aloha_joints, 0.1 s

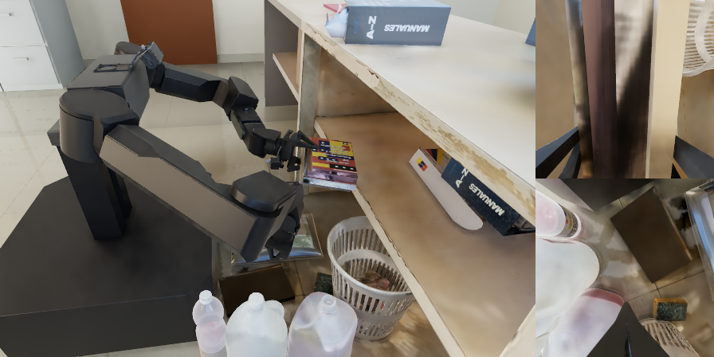R joints -73 39 105 -94 30 68 -26, 360 -221 -127, -23 6 -97, 42 91 -4, 0. L joints 62 -24 -90 102 -21 2 -53, 502 -41 78, 89 -45 -12, -12 4 -99, 63. Camera 252 -850 573, 12 82 -56, 99 -14 0
[1.090, -0.420, -1.569, 1.787, -0.363, 0.030, -0.920, 0.63, -1.279, 0.682, 1.830, -1.643, 0.532, 1.186, -0.461, 0.00]

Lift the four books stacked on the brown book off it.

[1.104, -0.316, -1.538, 1.621, -0.379, 0.048, -0.945, 0.34, -1.279, 0.682, 1.830, -1.643, 0.532, 1.186, -0.461, 0.00]
